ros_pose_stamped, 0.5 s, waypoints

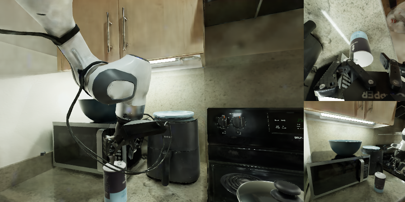R 437 22 187, 18 31 -93, -86 50 0, 65. Camera 10 -272 391, 92 38 -1, 38 -92 -2
pose: {position: {x: 0.4371, y: 0.0224, z: 0.1875}, orientation: {x: -0.489, y: 0.852, z: 0.094, w: 0.159}}
gripper: {position: 0.0655}

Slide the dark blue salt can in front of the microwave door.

pose: {position: {x: 0.4603, y: 0.0084, z: 0.1005}, orientation: {x: -0.553, y: 0.803, z: 0.130, w: 0.181}}
gripper: {position: 0.0560}
